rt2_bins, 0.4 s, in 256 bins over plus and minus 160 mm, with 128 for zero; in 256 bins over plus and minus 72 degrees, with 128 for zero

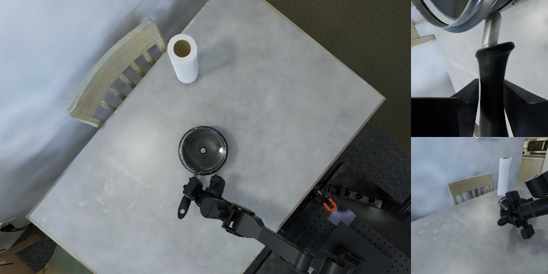R 585 153 84, 75 23 -62, -66 14 -74, 20. Camera 633 -2 1054, 2 -2 -100, -78 -63 0

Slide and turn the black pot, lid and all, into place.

0 136 184 128 128 128 115 211
